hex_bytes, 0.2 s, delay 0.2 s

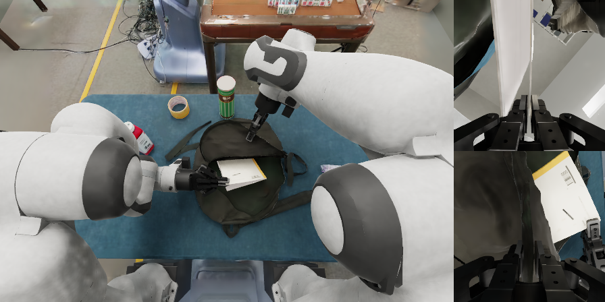R 68 665 346, -35 82 -45, -36 -56 -75, 11. L -29 716 196, 100 -3 -6, 2 -80 60, 4. Camera 851, -2 92 40, 100 2 0

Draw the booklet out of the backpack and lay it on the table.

7FE8047FD800800800FFD7B88A37D978A7A3659FFF
